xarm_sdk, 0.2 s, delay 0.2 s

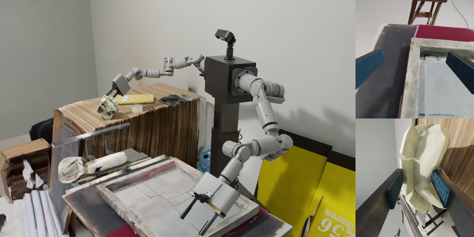R 649 -643 193, 76 38 -53, -46 -26 -85, 41. L 582 838 124, 74 22 -63, 33 -94 6, 94. Camera 944 1677 853, -32 -88 -34, -94 34 0
right.set_servo_cartesian([648.5, -643.4, 192.8, -122.0, -1.0, -62.4])
right.set_gripper_position(369)
left.set_servo_cartesian([582.3, 837.6, 124.2, 174.8, -50.5, 23.4])
left.set_gripper_position(848)

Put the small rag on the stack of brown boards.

right.set_servo_cartesian([604.9, -680.0, 132.3, -122.4, -0.6, -63.0])
right.set_gripper_position(0)
left.set_servo_cartesian([582.3, 837.6, 124.3, 174.9, -50.5, 23.3])
left.set_gripper_position(850)
